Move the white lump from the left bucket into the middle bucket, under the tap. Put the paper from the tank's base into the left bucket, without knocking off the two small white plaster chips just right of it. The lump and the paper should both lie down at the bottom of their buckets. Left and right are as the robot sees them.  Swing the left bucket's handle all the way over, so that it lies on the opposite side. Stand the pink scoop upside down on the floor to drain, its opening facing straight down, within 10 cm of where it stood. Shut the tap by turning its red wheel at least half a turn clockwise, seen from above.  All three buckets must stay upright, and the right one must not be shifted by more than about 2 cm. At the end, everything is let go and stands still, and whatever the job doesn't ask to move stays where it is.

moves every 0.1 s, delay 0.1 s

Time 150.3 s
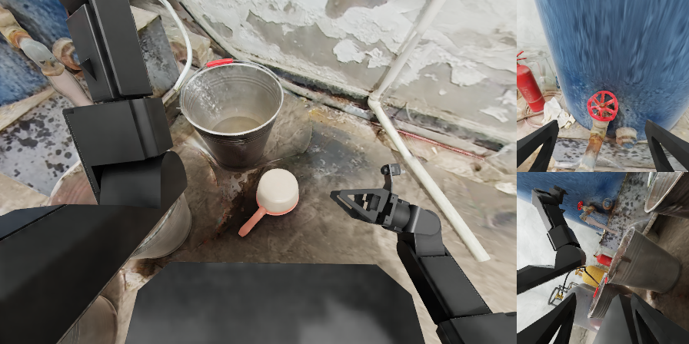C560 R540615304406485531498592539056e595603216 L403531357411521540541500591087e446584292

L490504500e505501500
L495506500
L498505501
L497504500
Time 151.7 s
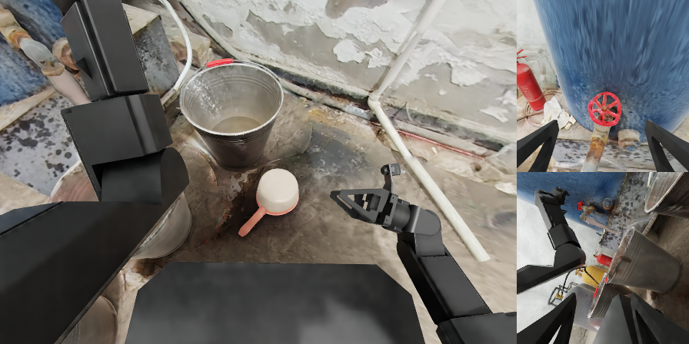C560 R540615304406485531498592539056e595603216 L399532357411522539540501592087e447583292

L484520508500497500500
L478526510498496500500
L472528511498495500500
L470525511497495500500
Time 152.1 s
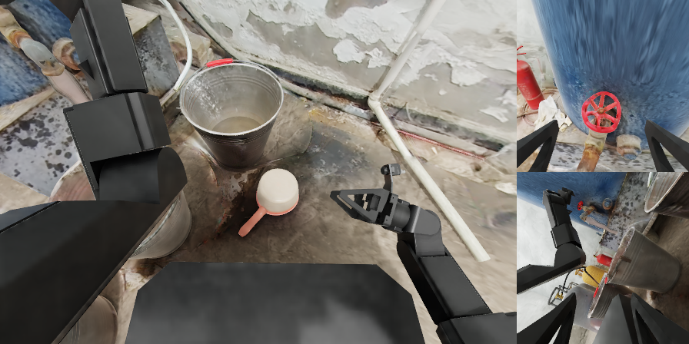C560 R540615304406485531498592539056e595603216 L394539361409521536537498593087e445583292

L471519511497496500500
L475509509
L478504506
L484502503
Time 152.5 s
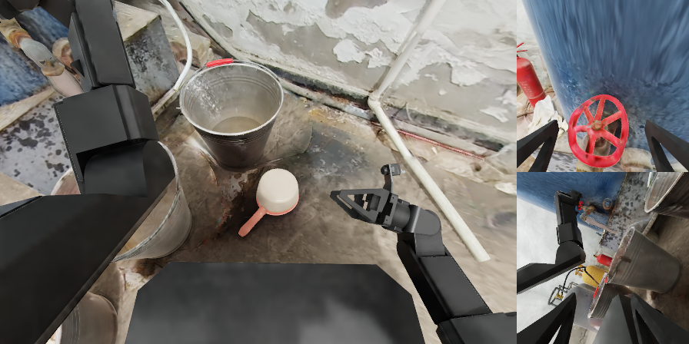C560 R540615304406485531498592539056e595603216 L383546366408522533533500594087e441582293

L488501501
L493499500
L495498499
L496498498501499500460
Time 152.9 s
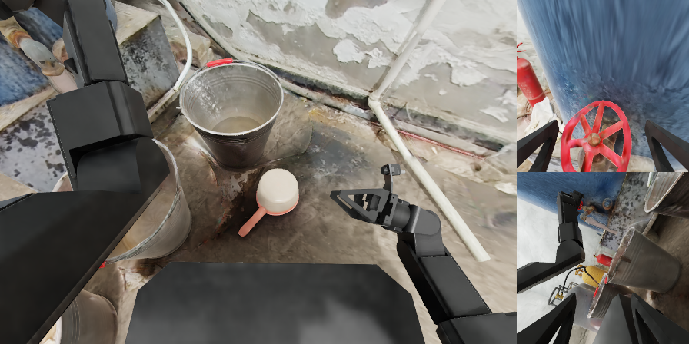C560 R540615304406485531498592539056e595603216 L382546367408522532533501594087e439581293

L496498498501499500460
L496499498500499501472
L499499501499501501487
L499499501500500501487
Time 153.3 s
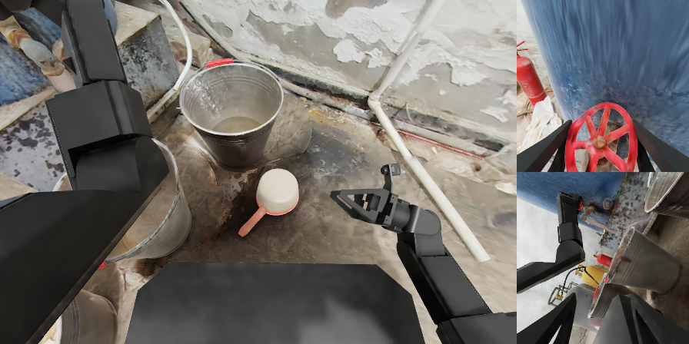C560 R540615304406485531498592539056e595603216 L381546366408522531532499595058e439581293

L498499500500500501487
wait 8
L499499501499503501490
L499498501499505501490
L499498502499510502490
L499498502499514502490
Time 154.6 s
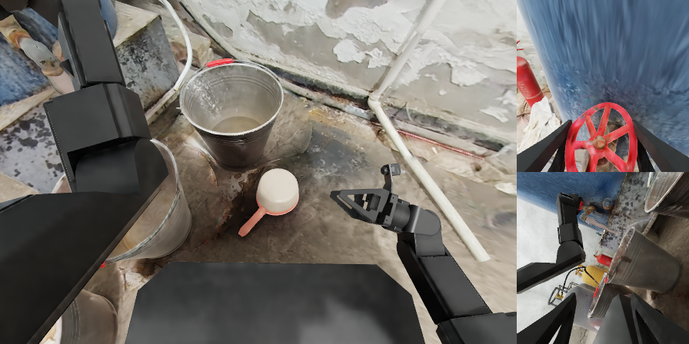C560 R540615304406485531498592539056e595603216 L381546366409523536536499593058e438582292

L499497502500517502490
L500497503500519503490
L500498503500520503490
L500498502500520503490
